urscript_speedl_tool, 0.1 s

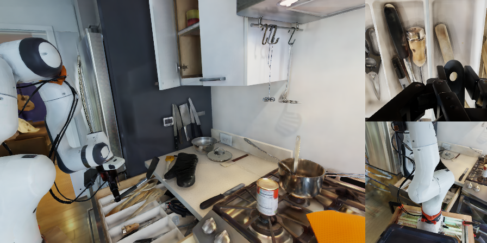R -370 551 764, 13 99 -2, -47 8 88, 26. Camera 566, -2 24 97, 100 9 0

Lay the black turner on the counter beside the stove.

speedl(in_tool([-0.186, -0.012, -0.118, -0.07, 0.22, -0.05]), a=5)
rq_move(254)
